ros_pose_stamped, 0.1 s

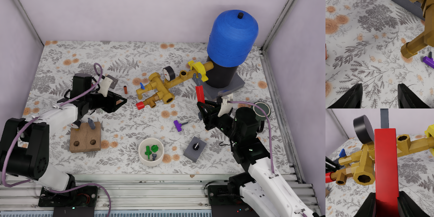R 270 -170 225, 80 56 -23, 49 -82 -29, 18. L 352 130 122, 44 -72 -55, -63 -68 39, 36. Camera -161 4 956, 49 -4 -87, -1 -100 4
right_pose: {position: {x: 0.2704, y: -0.1705, z: 0.2252}, orientation: {x: -0.774, y: -0.119, z: -0.558, w: 0.275}}
right_gripper: {position: 0.0180}
left_pose: {position: {x: 0.3522, y: 0.1297, z: 0.1222}, orientation: {x: 0.847, y: -0.236, z: 0.349, w: 0.326}}
left_gripper: {position: 0.0362}

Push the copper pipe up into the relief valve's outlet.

right_pose: {position: {x: 0.2704, y: -0.1704, z: 0.2253}, orientation: {x: -0.773, y: -0.120, z: -0.559, w: 0.275}}
right_gripper: {position: 0.0000}
left_pose: {position: {x: 0.3571, y: 0.1369, z: 0.1133}, orientation: {x: 0.890, y: -0.125, z: 0.266, w: 0.349}}
